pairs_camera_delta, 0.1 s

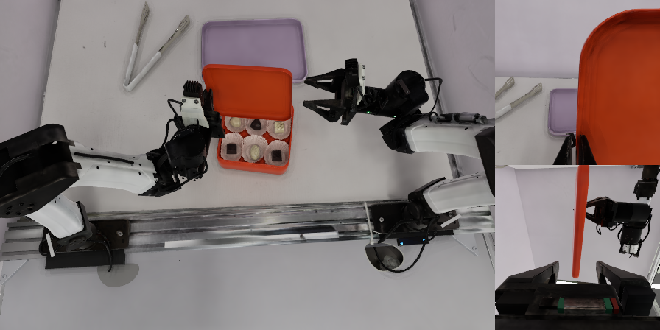R 133 -153 753, -99 -14 -2, -12 93 -34, 49. L -88 -157 801, 15 -91 40, 98 10 -14, 2. Camera 890, 0 -34 -94

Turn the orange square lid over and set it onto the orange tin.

R: position x=+0 y=+0 z=+0 rotation rx=+0.1 ry=+0.0 rz=+0.0 grip=+1 | L: position x=-4 y=-4 z=-17 rotation rx=+2.4 ry=+4.0 rz=-3.4 grip=-2
